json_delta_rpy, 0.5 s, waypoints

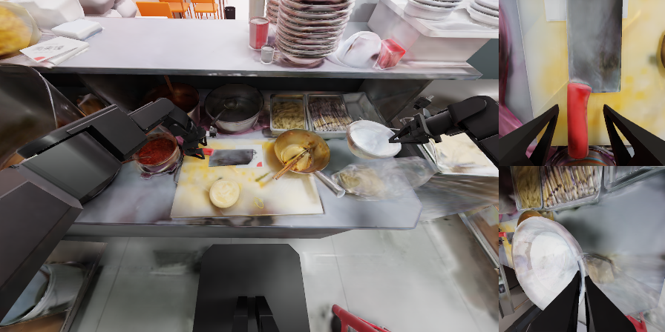R 565 -471 185, 21 40 -89, -1 -91 -41, 6. L 619 213 44, -1 -28 -96, -100 -1 1, 69. Base. Camera 219 25 596, 51 -1 -86, 0 -100 1

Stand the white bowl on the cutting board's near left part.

{"right": {"position": {"x": 1.1, "y": -0.8, "z": 5.4}, "rotation": {"roll": -0.5, "pitch": -0.7, "yaw": 0.4}, "grip": 0.00}, "left": {"position": {"x": 5.2, "y": 10.7, "z": 47.3}, "rotation": {"roll": -0.8, "pitch": -1.0, "yaw": 0.1}, "grip": 0.80}}
